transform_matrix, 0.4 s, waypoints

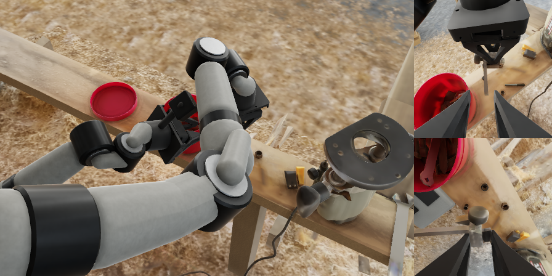R 540 -162 126, -1 0 -100, 80 -59 -1, 25. L 474 -98 151, 76 -42 -50, -55 -82 -16, 29. Camera -14 -384 921, 51 27 -82, 47 -88 0
right matrix: 0.595 0.804 -0.010 0.540 0.804 -0.595 -0.002 -0.162 -0.008 -0.007 -1.000 0.126; gripper: 0.025
left matrix: 0.346 -0.553 0.758 0.474 -0.395 -0.819 -0.417 -0.098 0.851 -0.155 -0.501 0.151; gripper: 0.029

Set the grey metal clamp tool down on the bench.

right matrix: 0.598 0.802 -0.009 0.541 0.802 -0.598 -0.006 -0.161 -0.010 -0.004 -1.000 0.128; gripper: 0.000
left matrix: 0.348 -0.544 0.764 0.483 -0.386 -0.826 -0.412 -0.106 0.854 -0.152 -0.497 0.144
